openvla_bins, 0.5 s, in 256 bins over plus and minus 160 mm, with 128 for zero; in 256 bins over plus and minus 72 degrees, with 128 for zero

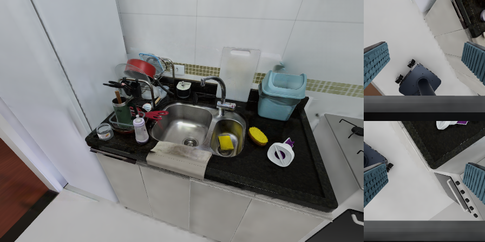R 502 70 370, 0 55 83, 77 -53 35, 84. L -492 74 385, 1 54 84, 76 -55 34, 84. Base. Head 0 39. Camera 721, -1 -77 -63

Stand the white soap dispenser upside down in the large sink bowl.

128 128 128 128 128 128 255 128 128 128 128 128 128 255 145 117 133 128 128
